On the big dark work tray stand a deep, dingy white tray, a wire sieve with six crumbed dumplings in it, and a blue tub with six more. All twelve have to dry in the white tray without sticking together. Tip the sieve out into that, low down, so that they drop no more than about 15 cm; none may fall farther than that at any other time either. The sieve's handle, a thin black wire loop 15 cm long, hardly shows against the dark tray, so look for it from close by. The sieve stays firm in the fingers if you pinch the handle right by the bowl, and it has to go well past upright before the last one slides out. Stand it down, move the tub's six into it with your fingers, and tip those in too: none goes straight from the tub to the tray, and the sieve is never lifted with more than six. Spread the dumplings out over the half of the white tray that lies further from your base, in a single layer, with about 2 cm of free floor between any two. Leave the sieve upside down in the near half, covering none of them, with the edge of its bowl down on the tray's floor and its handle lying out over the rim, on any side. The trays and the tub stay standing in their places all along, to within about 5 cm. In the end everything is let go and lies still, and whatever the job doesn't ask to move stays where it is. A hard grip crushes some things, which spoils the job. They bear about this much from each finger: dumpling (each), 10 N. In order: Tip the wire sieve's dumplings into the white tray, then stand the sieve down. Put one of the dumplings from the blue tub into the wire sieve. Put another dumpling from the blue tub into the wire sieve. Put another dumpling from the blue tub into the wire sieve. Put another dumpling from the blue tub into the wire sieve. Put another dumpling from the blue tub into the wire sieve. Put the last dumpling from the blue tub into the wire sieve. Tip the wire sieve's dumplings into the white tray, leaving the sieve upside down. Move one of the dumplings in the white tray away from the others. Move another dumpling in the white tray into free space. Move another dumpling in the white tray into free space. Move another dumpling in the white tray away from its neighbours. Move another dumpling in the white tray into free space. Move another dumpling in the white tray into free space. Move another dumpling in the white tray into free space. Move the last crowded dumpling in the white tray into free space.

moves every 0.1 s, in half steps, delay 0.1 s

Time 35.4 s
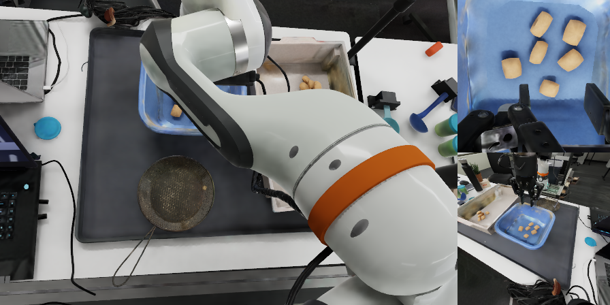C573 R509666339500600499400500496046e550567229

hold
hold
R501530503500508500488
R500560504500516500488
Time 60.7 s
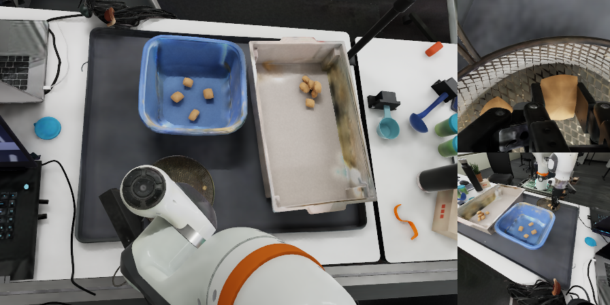C573 R489711267500600500451500587029e541558212

hold
hold
hold
R500498500500500500513
R500498500500500500513
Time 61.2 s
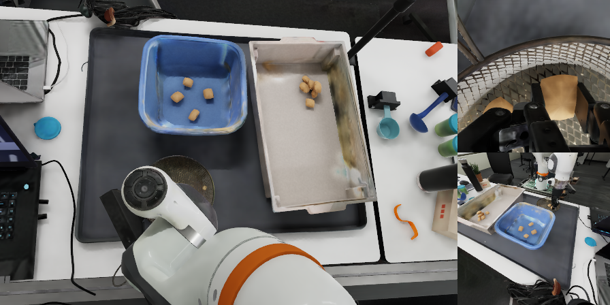C573 R489711267499600500451500587030e541558212

R501458507500498500510
R502418514
R507394547500486500500
R518378575499476497500
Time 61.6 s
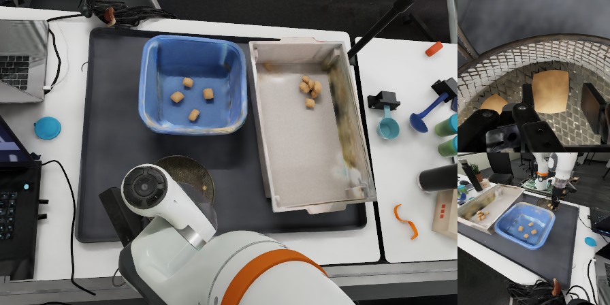C573 R488707269498600500451499587042e541557210

R525382594497468496500
R525392603495466497500
R522416597494466499500
R516434591491468500500
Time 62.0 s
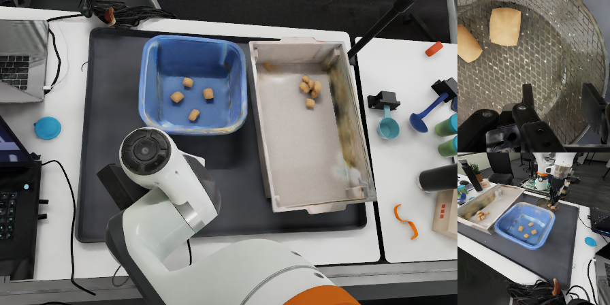C573 R491691283500600503440498580042e543554203

R512450581490470502500
R509464582490472502500
R508474585490472502500
R506484580490474502500
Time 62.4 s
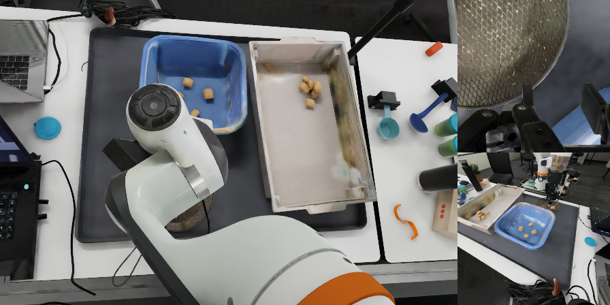C573 R494683296501600504430498572042e545555205

R508490585490474502500
R511494591491472500500
R511496591491472500500
R513498597492472498500
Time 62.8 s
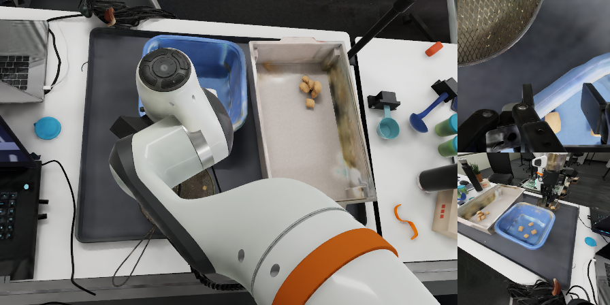C573 R496680308500600503423498564042e545558213

R511500600491472500500
R512502599491472500500
R511504600491470500500
R512508603491470500500
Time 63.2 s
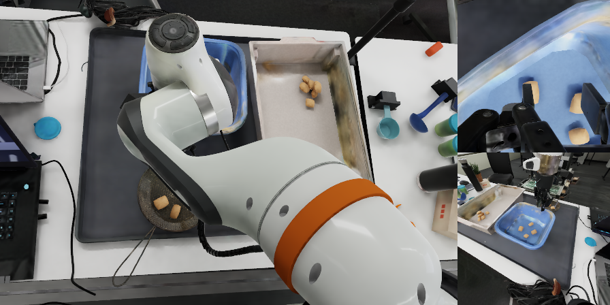C573 R498680322500600503417498555042e546563222

R509508590493474501500
R509516590493472501500
R508522592493472501500
R508522588493472501500
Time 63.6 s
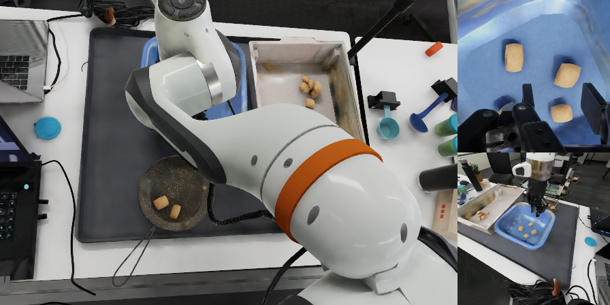C573 R501682335500600502411499545042e547570232

R509538586493472501500
R509548582493472501500
R508550572493474501500
R504552558493476501500
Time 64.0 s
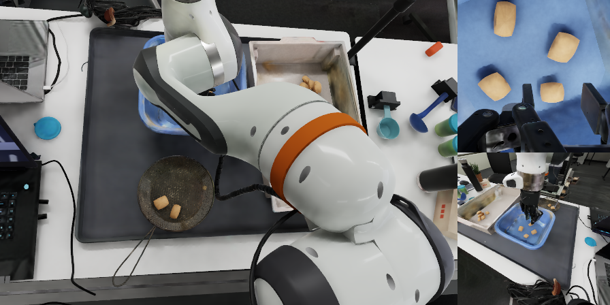C573 R502688346500600502406500535042e547578240

R503546547495480502500
R501540537495484502500
R500526527496486500500
R500520522496488500500e487534520
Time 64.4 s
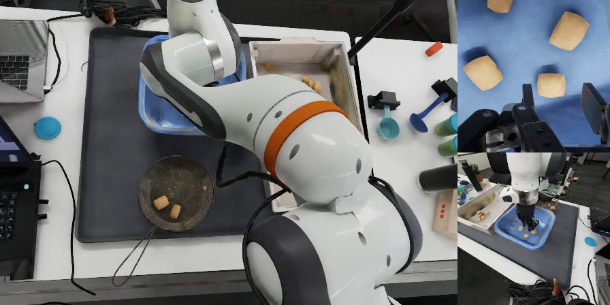C573 R503696352500600501404500529042e546586246

R499514520496490500500
R498512517496490500500
R494512512496490503500
R494508511496492503500
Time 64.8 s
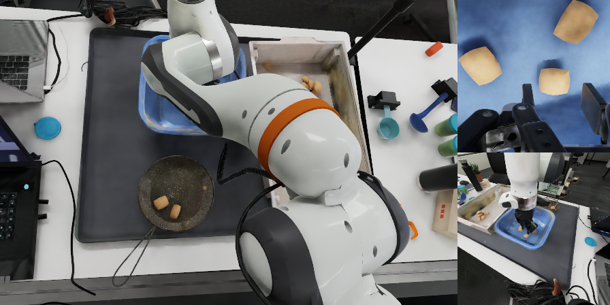C573 R504700354501600501404501526042e545590248

R496508512496492503500
R496510512496492503500
R496506512496492503500
R495502509496492503500
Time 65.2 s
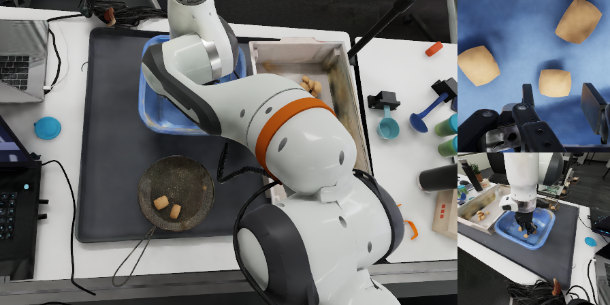C573 R504702355501600501403501525042e545591249

R495498509496494503500
R496494507496494503500
R496494507496494503500
R495494504496494503500
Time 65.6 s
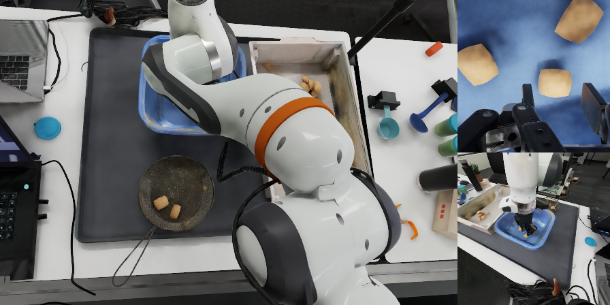C573 R504703356501600501403501524042e545592250

R496496503496496503500
R496496500
R495498497
R497500496
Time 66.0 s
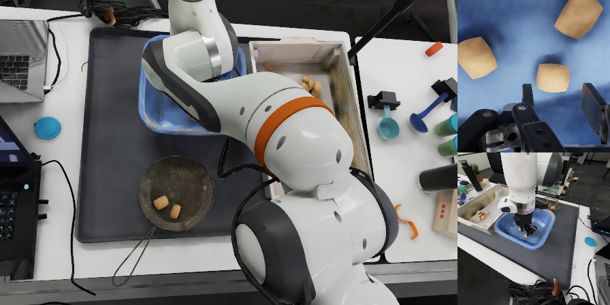C573 R503702356501600500403500522042e545593250

hold
hold
hold
hold
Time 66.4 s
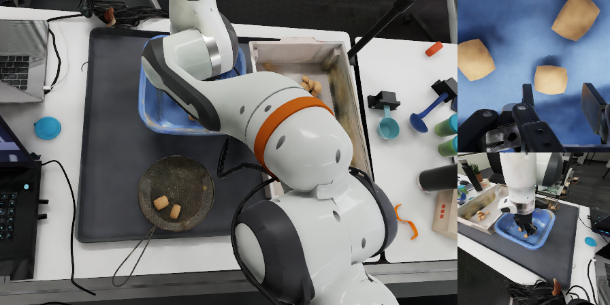C573 R503702356500600499403500522042e545594250

hold
R501512498
R501524498
R499532497
R498528499
R498526504
R498520508
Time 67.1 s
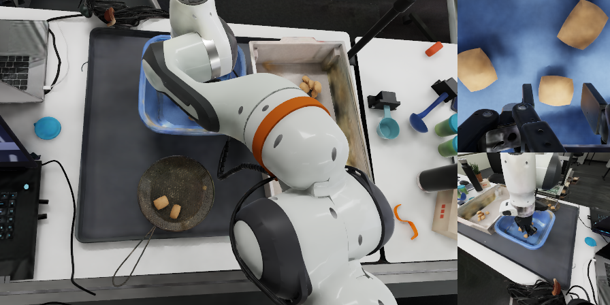C573 R504706355500600497403501522042e545595251

R497520510
R496520512
R496520512
R496518512
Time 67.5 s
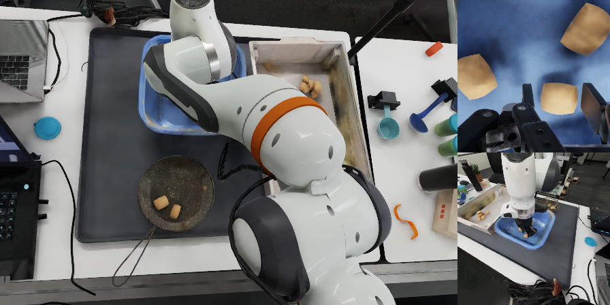C573 R504708354500600497403501522042e545596252

R497514514506500501500
R497512514506500501500
R497508514506500501500
R497504514506500501500
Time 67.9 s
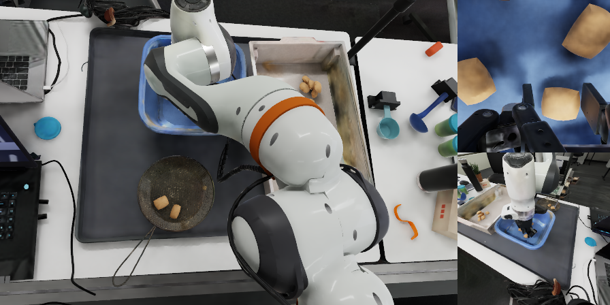C573 R504710354500600497403501522042e544597252

R497504514506500501500
R497502514506500501500
R497502510
R499502506
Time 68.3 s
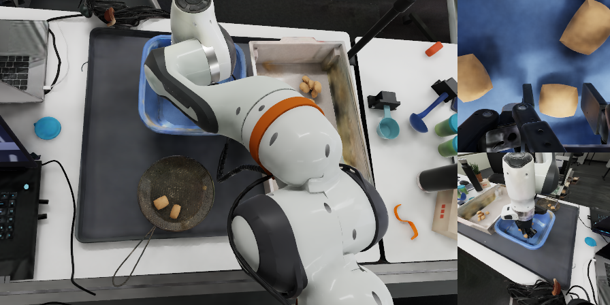C573 R503711355499600498403500523042e544597252

hold
hold
hold
hold
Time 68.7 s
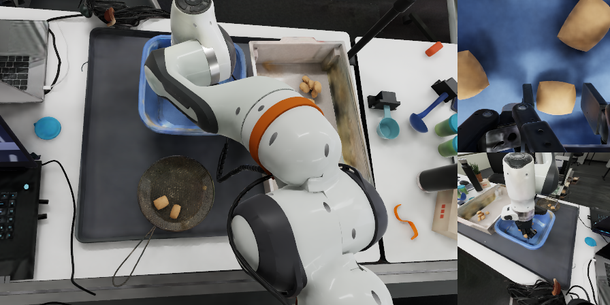C573 R503711356499600499403499522042e544597252

hold
hold
hold
R501500498500502500486
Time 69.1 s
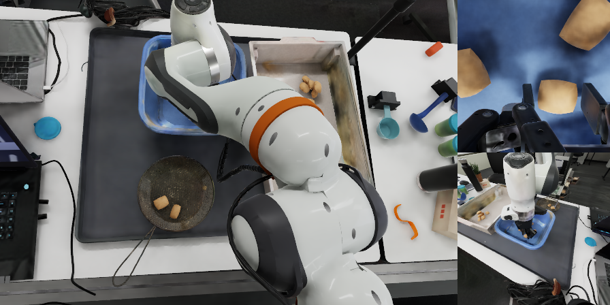C573 R503711356499600499402500522042e544597252

R501500498500502500486
R501500498500502500490
R501498498
R501458489
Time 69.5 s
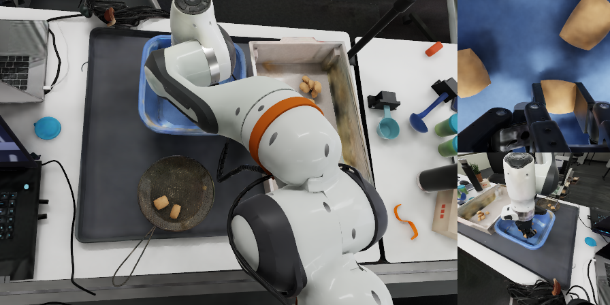C573 R503711356500600499403500522028e544597252

R500416482500502500500
R503390447498508499500
R505374408496514498500
R510378368494518499500
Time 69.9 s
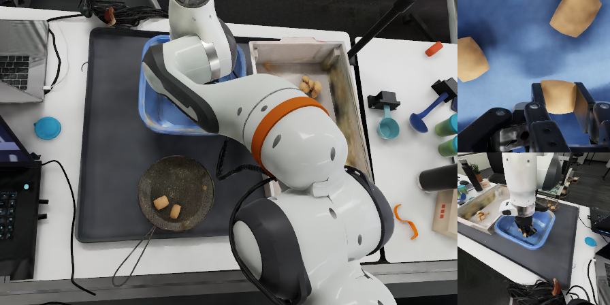C573 R502703357500600502403499524028e545593250

R511412379493514501500
R516418369493516501500
R517434371493516501500
R515442371494518503500
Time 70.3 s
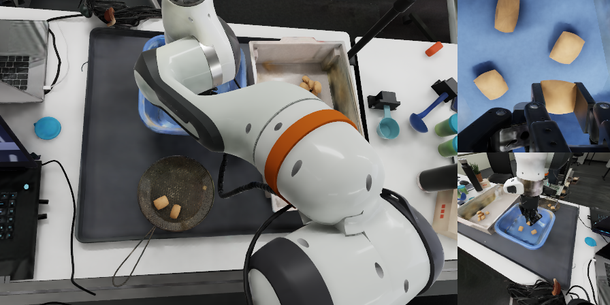C573 R502689344501600502405501531028e546578240

R511448375495516504500
R512456373498516504500
R512462373498516504500
R511468375498516504500
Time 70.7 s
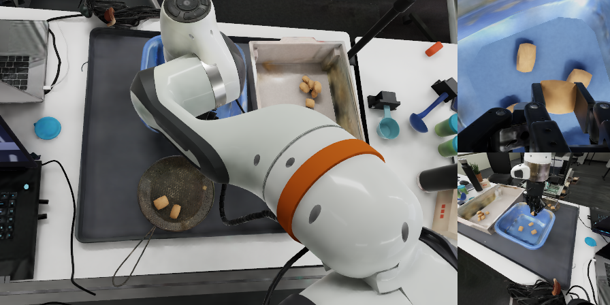C573 R503683330501600500408501538028e547568229

R512476373498516504500
R512482373498516504500
R515488372498516504500
R515496372498518504500
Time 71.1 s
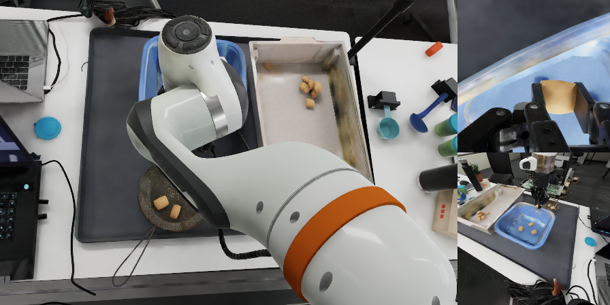C573 R503681316501600500410501544028e547560218

R515502375501518503500
R514506381501518503500
R513516383501516503500
R513524385501516503500
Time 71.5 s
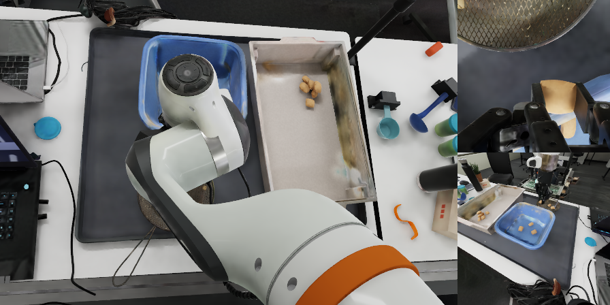C573 R504682301501600499414501551028e547555207

R512528389499516502500
R511536393499518502500
R509542396501518503500
R509548401502518501500
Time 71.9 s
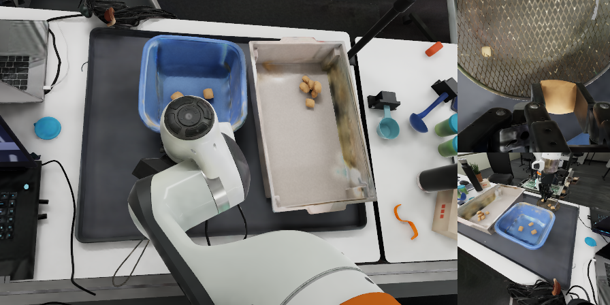C573 R505688287501600499418501557028e546553200

R509552401502516501500
R509552405500516500500
R509546417500514500500
R509546435502512501500
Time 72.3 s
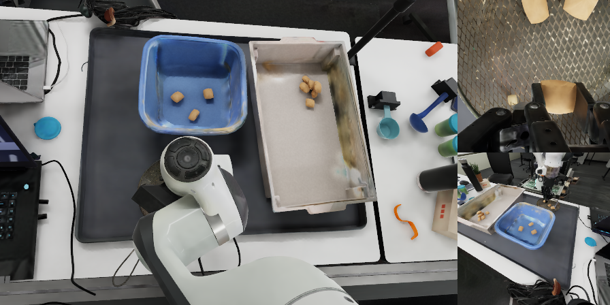C573 R505696275500600499422501562028e545552197

R509542453502510501500
R509540466502508501500
R506534476
R505534482
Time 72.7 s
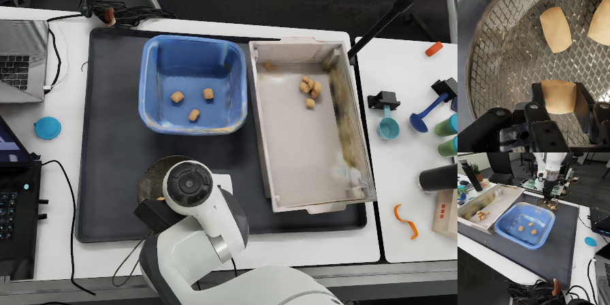C573 R506702269500600500425500566028e545552198

R503532486
R504530488
R506530489
R508526493
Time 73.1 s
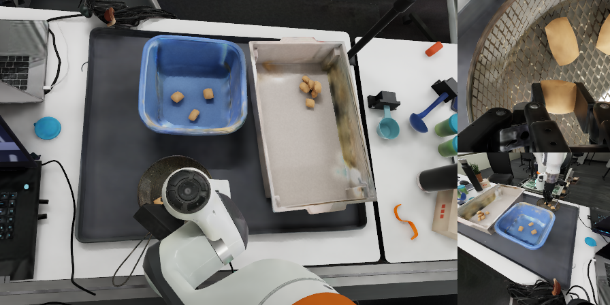C573 R505706267500600501425500566028e545553201

R510524494
R512524495
R512520495
R512516495
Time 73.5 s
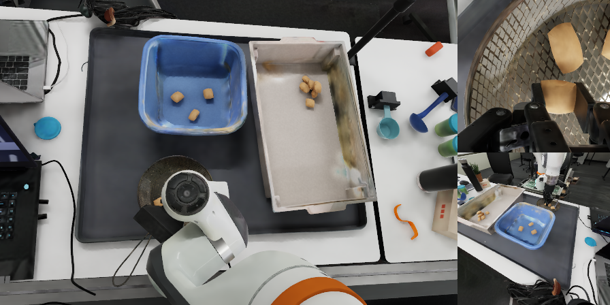C573 R505708266500600500425500566028e545554204

R509512496
R511508497
R511506497
R510504498
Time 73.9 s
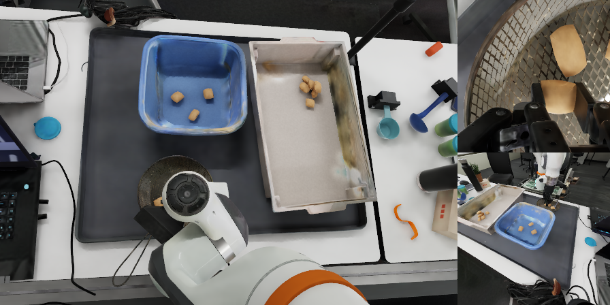C573 R505709266500600500425500566028e545555205

R508504497
R506504497
R504502497
hold
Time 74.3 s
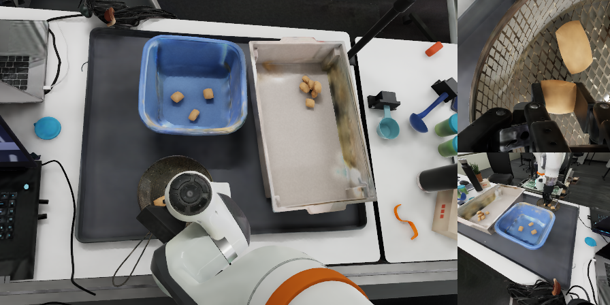C573 R507710266500600500426500567028e545555205

hold
hold
hold
R498498499500500500514
R498498499500500500514
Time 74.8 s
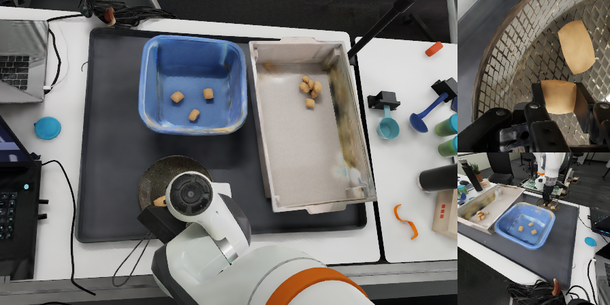C573 R507710266500600500426500567030e545555205

R496458507500500500511
R497418514
R495390545
R494374571
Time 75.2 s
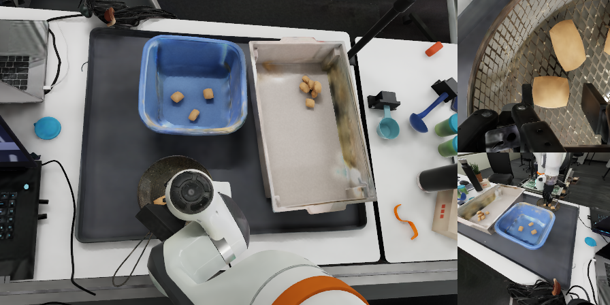C573 R506707267499600500426499568042e545554202

R492376593
R488388602
R487414599493496501500
R484436595490496502500
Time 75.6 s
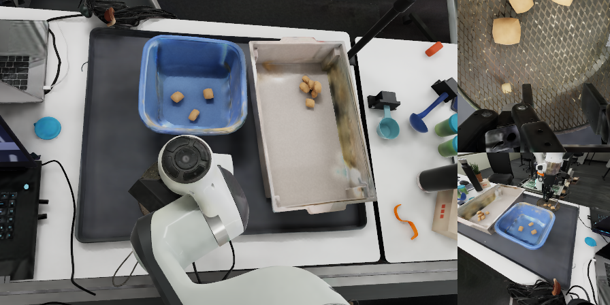C573 R505689281501600504427498568042e545552195

R484456587490496502500
R482474590490496502500
R482484595490494502500
R486490587491494500500
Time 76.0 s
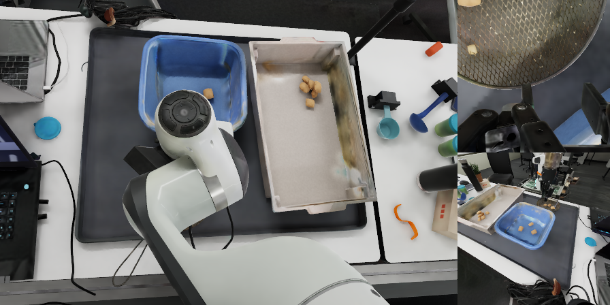C573 R503681294500600503427498568042e546553200

R484496591491496500500
R484500595491496500500
R482502595491496500500
R482504599491498500500
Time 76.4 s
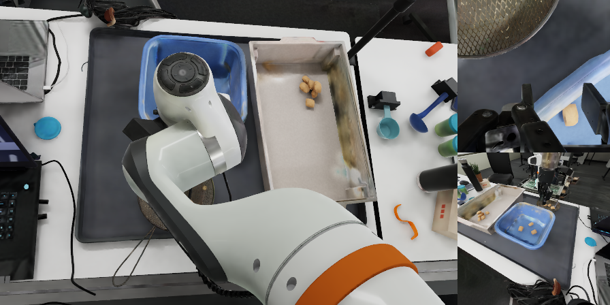C573 R502680307499600503426498567042e547556210

R481508601492498498500
R482510592492498498500
R480518591492498498500
R479524593492498498500
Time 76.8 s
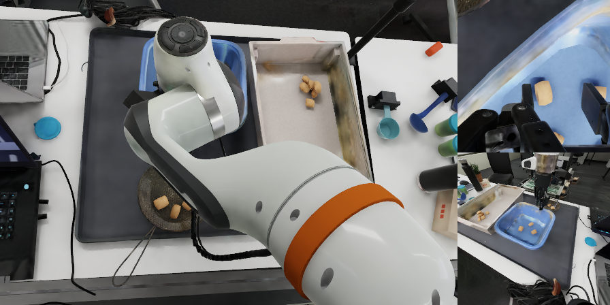C573 R500681320499600502426498567042e548562221

R479526584495498497500
R478540581495498497500
R479554575493498496500
R479556566493498496500
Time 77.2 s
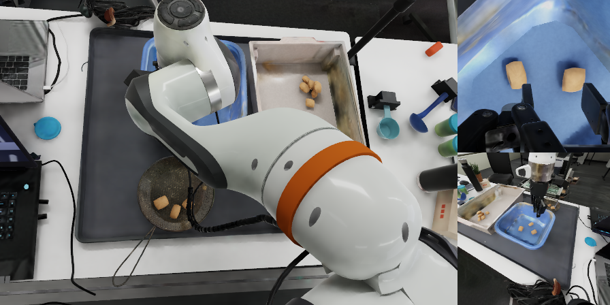C573 R499685332498600502425497567042e547569231

R483560554493500496500
R484554544495500497500
R488548532496500495500
R489534526
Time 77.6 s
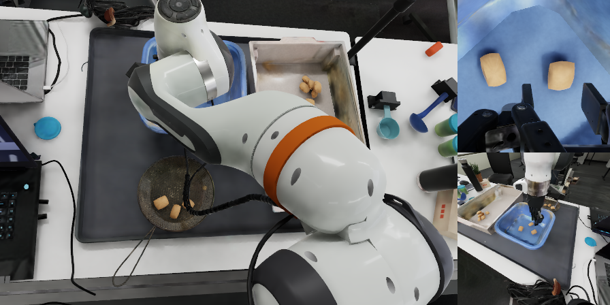C573 R498693339498600501425498567042e546577239

R490526520
R489520517
R491518513
R491518513
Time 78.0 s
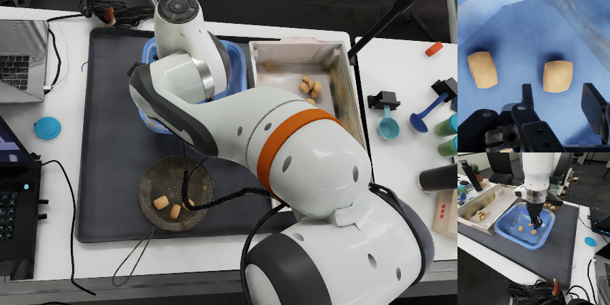C573 R497698342498600500425499567042e545581243

R490516511
R490518511
R492518512
R493514510
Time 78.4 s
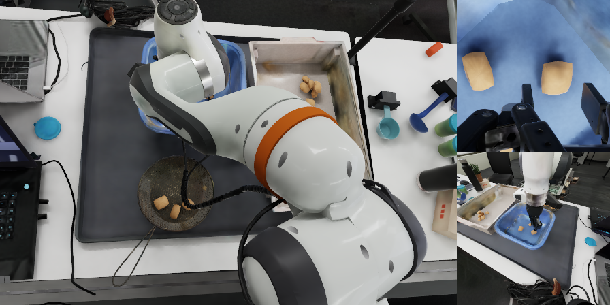C573 R497700343499600500425499567042e545583244

R491508509
R491504509
R492502507
R492500507
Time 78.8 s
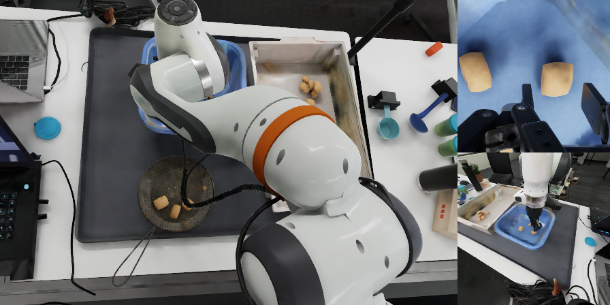C573 R497702343499600500425499567042e545584245

R493500505
R491500504
R495502502
hold
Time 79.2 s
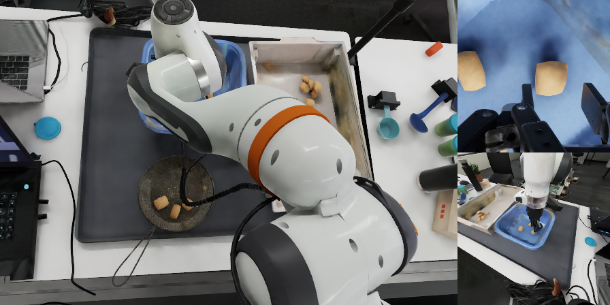C573 R496702344500600501425499566042e543585245

R504500497
R505498498
R504498497
hold
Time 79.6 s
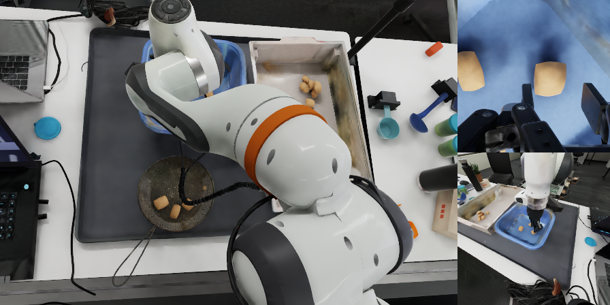C573 R496702344500600500425500566042e543585245

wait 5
R499514497
R497524496
R497534496
R498528499
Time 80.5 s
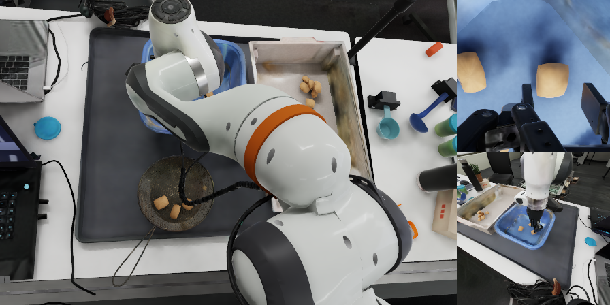C573 R496703344501600499425501567042e543586245

R498526504
R496522507
R497522510
R496522512
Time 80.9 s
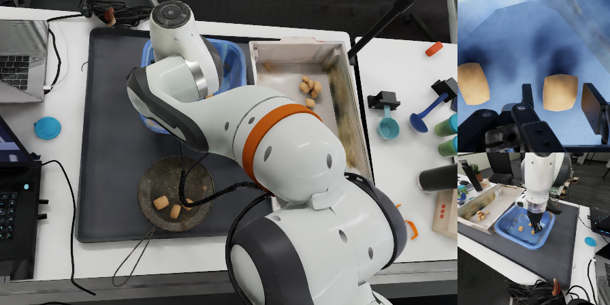C573 R496707342501600497425503566042e543587246

R498522512
R498522512
R497518514506498501500
R497514514506498501500
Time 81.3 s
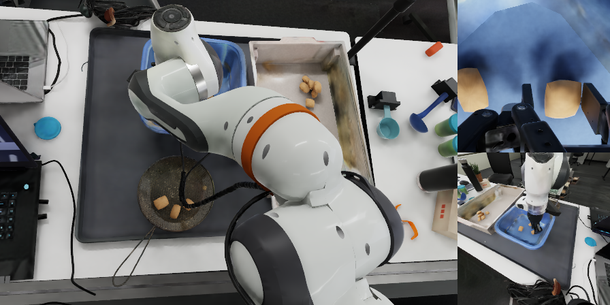C573 R496709342500600497425502566042e543588247

R497508514506498501500
R497506514506500501500
R499504515506500501500
R498504512
